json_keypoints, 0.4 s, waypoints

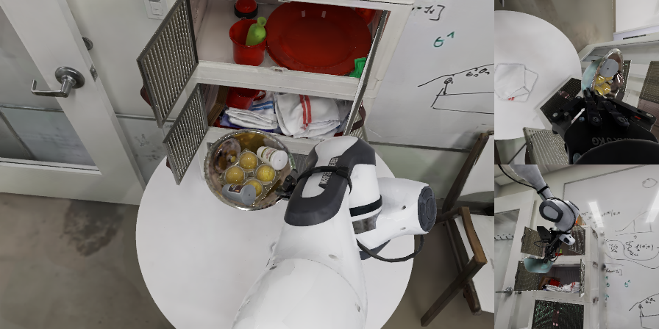R 527 15 498, 30 63 -72, 32 65 69, 9. Camera 120 6 1315, 49 10 -87, 21 -98 0
{"arm": {"points": [492.0, -60.5, 584.8, 522.7, 5.4, 488.3, 532.0, 23.9, 508.1]}}

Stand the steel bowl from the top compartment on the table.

{"arm": {"points": [484.0, -32.2, 428.6, 497.0, 38.0, 331.7, 498.8, 53.0, 344.8]}}
